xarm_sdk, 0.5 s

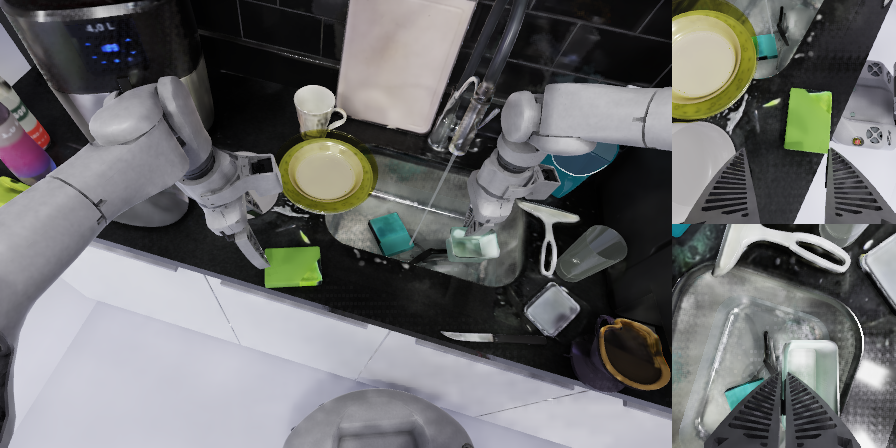R 563 -156 31, 2 -7 -100, -100 4 -2, 3. L 537 282 76, 4 -26 -96, -99 -13 -1, 103. Camera 173 218 734, 51 -11 -86, -8 -99 8
right.set_servo_cartesian([562.5, -155.6, 30.9, -179.0, -4.1, -92.2])
right.set_gripper_position(18)
left.set_servo_cartesian([537.1, 282.1, 76.0, -179.7, -15.4, -82.5])
left.set_gripper_position(726)

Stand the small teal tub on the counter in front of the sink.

right.set_servo_cartesian([467.0, -92.4, 87.0, -185.8, -7.4, -104.1])
right.set_gripper_position(0)
left.set_servo_cartesian([537.0, 282.1, 76.1, -179.6, -15.4, -82.5])
left.set_gripper_position(737)
